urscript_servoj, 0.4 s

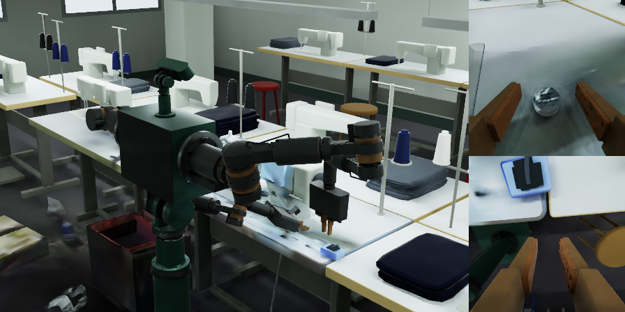R joints 16 35 -17 -125 -84 -82 -107, 329 -432 130, 1 0 -100, -9 -100 0, 17. L joints -85 -137 153 -48 78 56 -68, 459 -205 21, 83 -30 -47, -34 -94 0, 43. Camera -1000 -1555 982, 61 72 -33, 77 -64 0
servoj([0.2875, 0.6023, -0.3005, -2.1769, -1.4746, -1.4237, -1.8749]) # right
rq_move(194) # right
servoj([-1.4869, -2.3937, 2.6775, -0.8450, 1.3683, 0.9735, -1.1813]) # left
rq_move(103) # left

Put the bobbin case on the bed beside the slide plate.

rq_move(195) # right
servoj([-1.4958, -2.3942, 2.6695, -0.8206, 1.3799, 0.9680, -1.2097]) # left
rq_move(101) # left
